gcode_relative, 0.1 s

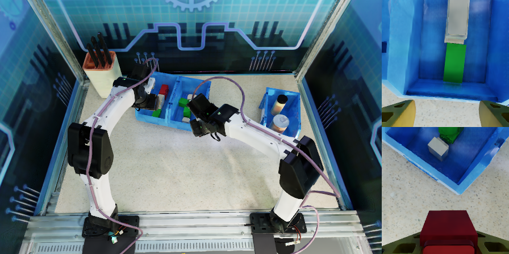R 337 -29 154, 45 16 -88, 38 -93 2, 31. L 456 188 143, 40 -6 -91, -17 -99 -1, 49. Camera -118 22 918, 51 -2 -86, -2 -100 1

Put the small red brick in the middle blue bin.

T1 G91 G1 X13.8 Y1.7 Z1.1 A0.4 B-0.8 C-2.4 S0.0
T2 G91 G1 X-8.7 Y4.9 Z3.5 A-0.2 B-0.1 C0.7 S54.3
